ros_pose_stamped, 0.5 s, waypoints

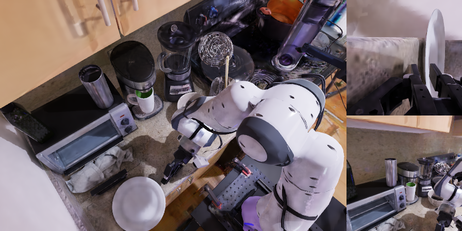R 365 197 24, -11 88 -46, 6 47 88, 22. Camera 202 303 1006, 33 -32 -89, -70 -72 0
pose: {position: {x: 0.3650, y: 0.1969, z: 0.0245}, orientation: {x: 0.001, y: -0.854, z: -0.516, w: 0.063}}
gripper: {position: 0.0217}

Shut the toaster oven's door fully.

pose: {position: {x: 0.3637, y: 0.1925, z: 0.0350}, orientation: {x: -0.001, y: -0.852, z: -0.519, w: 0.072}}
gripper: {position: 0.0219}
